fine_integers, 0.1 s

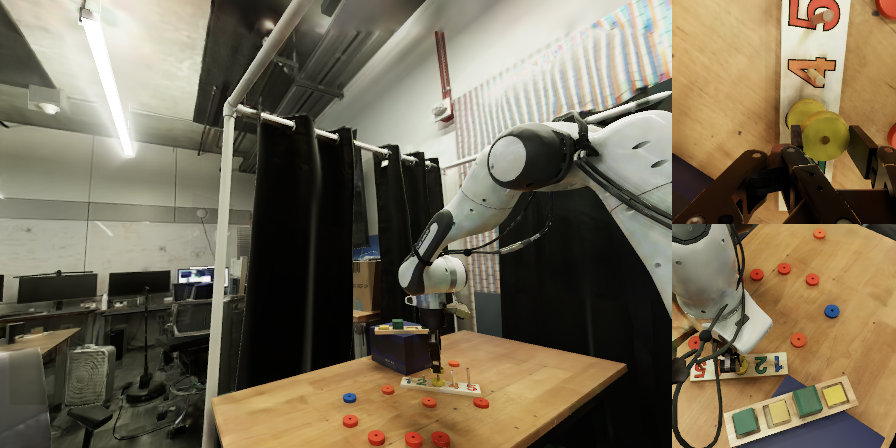R 591 -101 64, 0 -1 -100, -70 72 0, 35. Camera -62 505 381, 90 -42 14, -41 -91 -5
59114,-10090,6391,11818,-29098,89,3510

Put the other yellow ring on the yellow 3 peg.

59497,-10584,6778,11778,-29096,-46,3
